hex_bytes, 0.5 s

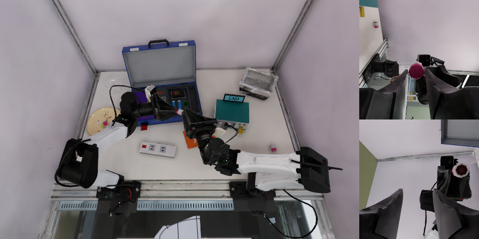R 12 642 393, -23 -9 97, -18 98 5, 43. L -43 706 453, 96 5 27, 4 -100 6, 23. Camera 962, -2 86 50, 100 3 0

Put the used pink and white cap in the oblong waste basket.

8117D77DA80E8098388008117ED808806802806FFF
